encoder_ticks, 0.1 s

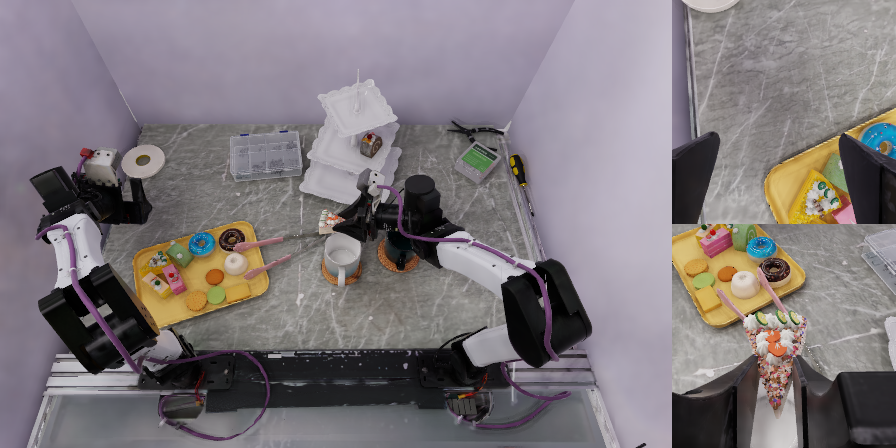R joints 26 81 41 24 -50 -11, 282 -26 182, 22 96 -17, 97 -23 -2, 26. L joints 36 80 59 -23 33 28, 342 454 160, 80 -9 -59, -11 -99 1, 90. Camera -183 4 944, 52 -3 -86, -1 -100 2
2345,2966,2515,2319,1480,1922,26,2457,2963,2714,1787,2420,2363,90

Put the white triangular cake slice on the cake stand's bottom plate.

2160,2972,2540,2178,1286,1779,16,2457,2963,2714,1787,2420,2363,90
